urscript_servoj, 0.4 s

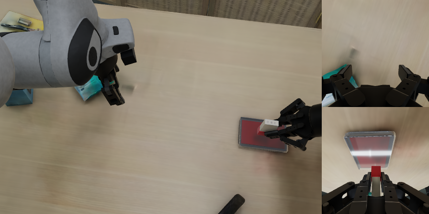R joints -18 26 1 -125 51 121 -11, 499 -257 69, -1 71 -71, -100 0 1, 16. L joints -8 7 -2 -135 -19 144 29, 514 136 154, 4 -20 -98, -93 -35 4, 80. Camera 115 -35 893, 44 7 -90, 16 -99 0
servoj([-0.3068, 0.4486, 0.0117, -2.1774, 0.8947, 2.1057, -0.1856]) # right
rq_move(203) # right
servoj([-0.1411, 0.1141, -0.0270, -2.3497, -0.3252, 2.5071, 0.5105]) # left
rq_move(1) # left

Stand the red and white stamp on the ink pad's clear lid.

servoj([-0.3123, 0.5260, 0.0150, -2.1229, 0.9035, 2.1231, -0.2187]) # right
rq_move(255) # right
servoj([-0.1030, 0.2126, 0.0364, -2.2680, -0.2629, 2.5123, 0.4442]) # left
